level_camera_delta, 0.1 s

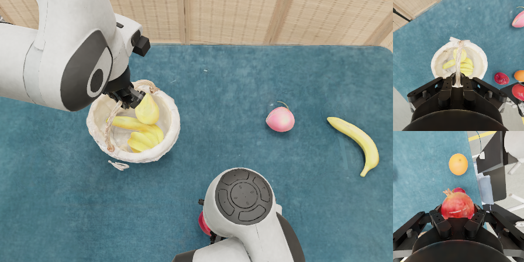R 60 683 52, 0 100 0, -28 0 -96, 76. L -157 591 296, 0 100 0, 89 0 -46, 8. Camera 846, 1 93 36, 100 -1 0

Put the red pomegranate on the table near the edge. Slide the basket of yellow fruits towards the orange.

R470499497500500500460 L516501499500497500493
